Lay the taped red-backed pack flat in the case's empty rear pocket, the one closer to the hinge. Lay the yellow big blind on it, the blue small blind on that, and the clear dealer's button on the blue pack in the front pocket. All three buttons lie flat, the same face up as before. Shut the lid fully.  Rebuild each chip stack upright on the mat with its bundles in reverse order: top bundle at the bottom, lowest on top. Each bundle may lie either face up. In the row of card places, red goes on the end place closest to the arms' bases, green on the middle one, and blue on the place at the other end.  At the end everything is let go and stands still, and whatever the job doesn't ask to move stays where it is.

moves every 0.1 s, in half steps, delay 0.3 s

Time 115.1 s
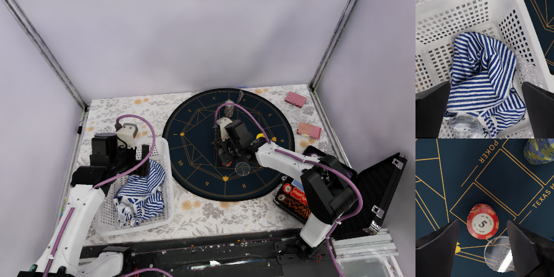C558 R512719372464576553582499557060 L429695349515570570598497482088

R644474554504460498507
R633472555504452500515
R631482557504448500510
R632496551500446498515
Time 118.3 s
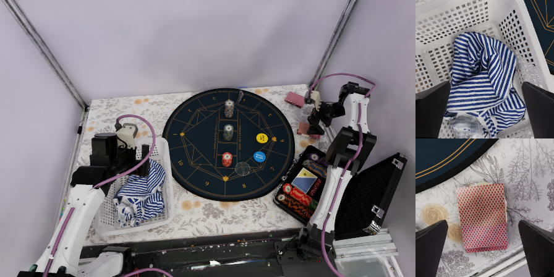C558 R603725409446579529546499589087 L429695349515570570598497482088

R500510500500498500500
R498518498500496500500
R498536498
R494552495498494500500
R496554496
R498542500
R500528502
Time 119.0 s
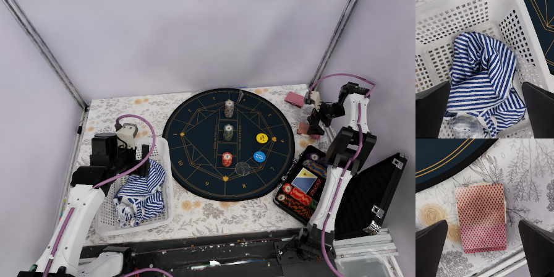C558 R603727409446579529546498589087 L429695349515570570598497482088

R500522500
R500516498
R498514498
R498514496
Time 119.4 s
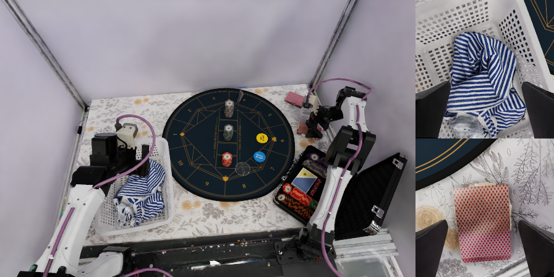C558 R603731408446579528545499590087 L429695349515570570598497482088

R498514496
R498512496
R498510496
R498506498
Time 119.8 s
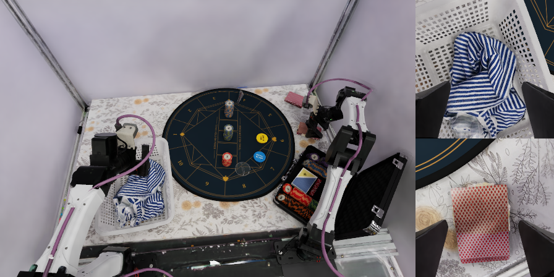C558 R604732409446579529544498590087 L429695349515570570598497482088

R498504498
hold
hold
hold
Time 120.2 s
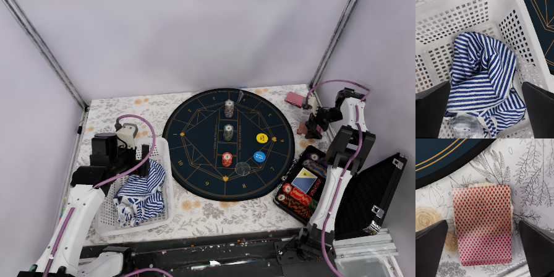C558 R603733408446579528544499590087 L429695349515570570598497482088

hold
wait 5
R500496500502500500462
R500496500502500500462
R500496500502500500472
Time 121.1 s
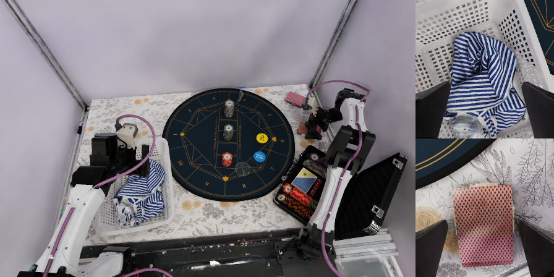C558 R603734408446579527544499590087 L429695349515570570598497482088

R500496500500500500486
R500494500500500500486
R500494500500500500486
R500484500500504500490
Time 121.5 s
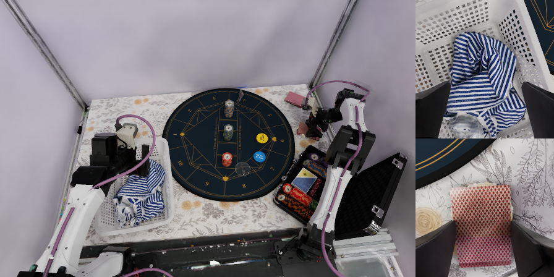C558 R603734408446579528544499590064 L429695349515570570598497482088

R500474502502510500490
R502448502502524500490
R502424502500536500490
R503416506502536500490
R507414515506532497490
R509432515508524497490
R507456511504516496490
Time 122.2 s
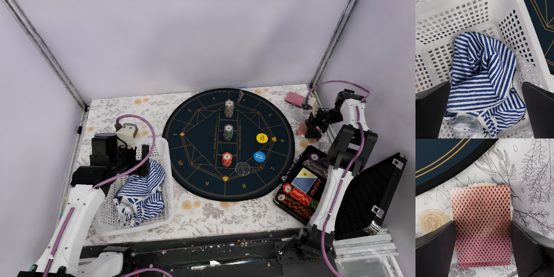C558 R602732406447579529551502586064 L429695349515570570598497482088

R507470509502512496490
R507474509502508496490
R507474509505506494490
R507474509505506494490
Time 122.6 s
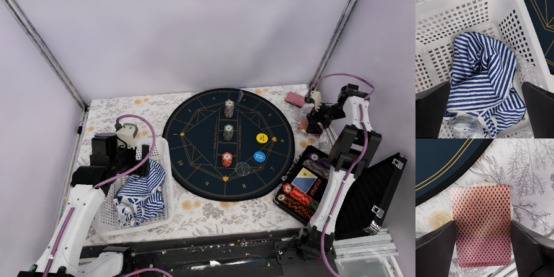C558 R603725407449579535559501581064 L429695349515570570598497482088

R507474509505504494490
R505476507504504496490
R505478507504502496490
R503482506
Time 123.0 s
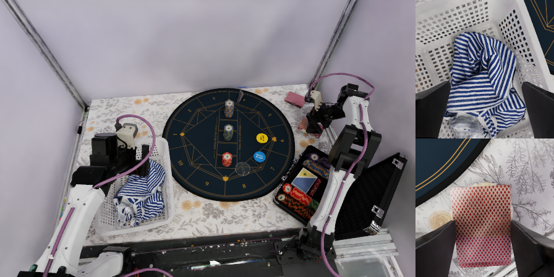C558 R603725408451579536560501580064 L429695349515570570598497482088

R503490506
R502494504
R502498504
R500500502
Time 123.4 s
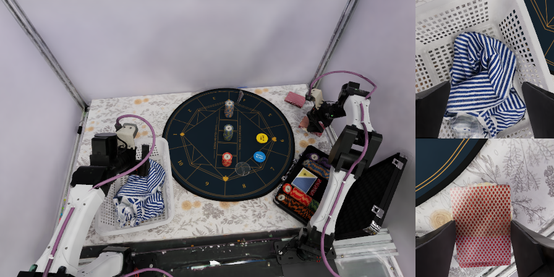C558 R603723408452580537561500579064 L429695349515570570598497482088

hold
hold
hold
hold
